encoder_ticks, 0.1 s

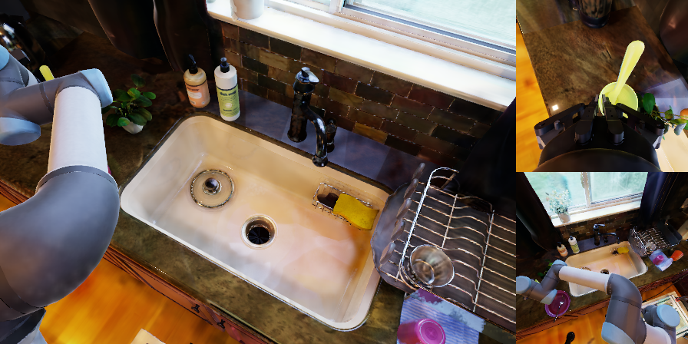R joints -128 -47 62 -131 -90 -14, 769 -421 162, 35 -26 -90, -42 -90 10, 7. Camera -18 -148 805, 27 -47 -84, -88 -48 -1
596,1516,2757,553,1028,1893,7

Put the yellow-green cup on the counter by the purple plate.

595,1631,2602,601,1067,1807,0
